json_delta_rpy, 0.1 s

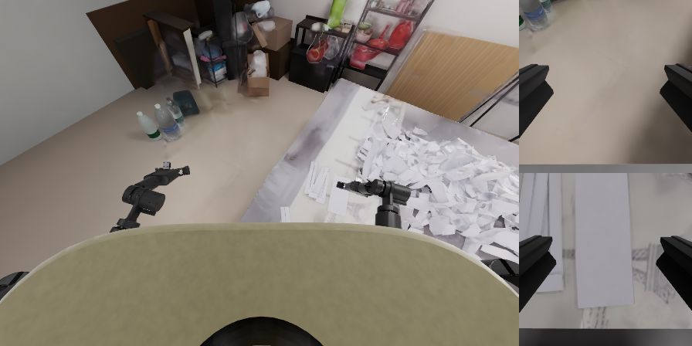R 538 -484 160, 41 -22 -89, -41 -91 3, 76. L 603 405 283, 74 1 -67, 1 -100 0, 78. Base. Camera 119 0 1007, 53 0 -85, 0 -100 0

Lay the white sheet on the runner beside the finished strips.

{"right": {"position": {"x": 0.6, "y": 4.9, "z": -0.2}, "rotation": {"roll": 0.4, "pitch": -0.1, "yaw": 0.2}, "grip": 1.00}}
